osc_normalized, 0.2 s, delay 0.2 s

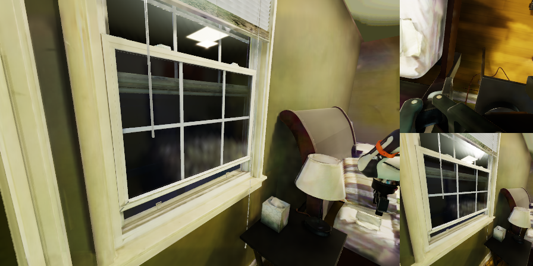R 185 -576 193, 1 -12 -99, -16 98 -12, 83. Camera 228 538 711, 74 -64 -20, -65 -76 1

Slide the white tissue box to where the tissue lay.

[0.026, 0.131, 0.009, 0.018, -0.001, -0.027, -1.00]
